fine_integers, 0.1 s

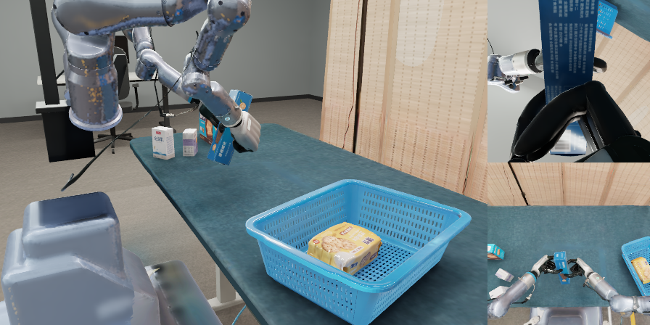R 350 2 155, -10 99 -9, 91 5 -41, 41, tips -20 92 119, -34 127 135, -34 78 85, -46 79 69, -62 78 62. L 365 19 189, 9 -99 10, 90 3 -44, 41, tips 21 93 118, 39 128 133, 37 79 83, 48 81 66, 63 82 57. Camera -45 -1007 414, 38 87 -30, 92 -40 0
34982,155,15499,-14004,-9997,-7838,4099,-1995,9227,11894,-3403,12726,13547,-3443,7808,8546,-4646,7889,6939,-6193,7827,6195,36542,1915,18918,8221,14612,-15340,4093,2098,9267,11773,3930,12804,13349,3730,7900,8308,4764,8111,6557,6310,8163,5701

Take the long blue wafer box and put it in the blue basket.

34968,132,15495,-14001,-10004,-7830,0,-1996,9226,11895,-3403,12722,13546,-3443,7808,8546,-4646,7889,6939,-6194,7827,6198,36523,1901,18914,8234,14601,-15330,0,2102,9260,11783,3930,12789,13346,3730,7900,8308,4764,8111,6557,6309,8163,5700
